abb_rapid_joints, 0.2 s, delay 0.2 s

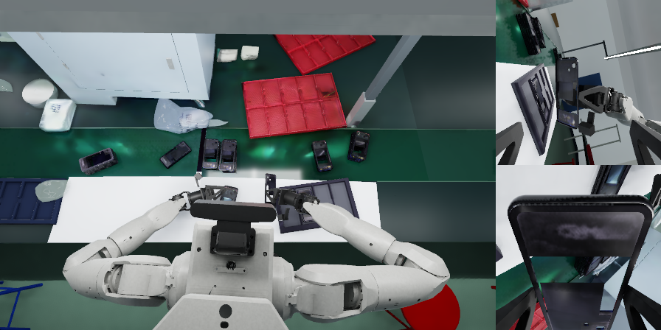R joints -17 -69 62 119 76 13 8, 388 -134 134, 38 70 -61, -19 70 69, 73. L joints -2 51 -45 -99 100 18 43, 386 89 145, 34 -93 13, -25 4 97, 89. Camera 21 -26 1413, 36 1 -93, 6 -100 2
T_ROB_R: MoveAbsJ [-16.7,-69.0,62.0,119.3,76.0,12.9,7.9], vmax, fine, tool0;
T_ROB_R: g_MoveTo 72.5;
T_ROB_L: MoveAbsJ [-2.0,51.2,-44.6,-99.5,100.3,18.4,42.8], vmax, fine, tool0;
T_ROB_L: g_MoveTo 89.0;

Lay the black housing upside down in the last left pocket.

T_ROB_R: MoveAbsJ [-19.0,-71.9,62.8,124.0,77.0,19.5,24.2], vmax, fine, tool0;
T_ROB_R: g_MoveTo 62.5;
T_ROB_L: g_MoveTo 89.7;
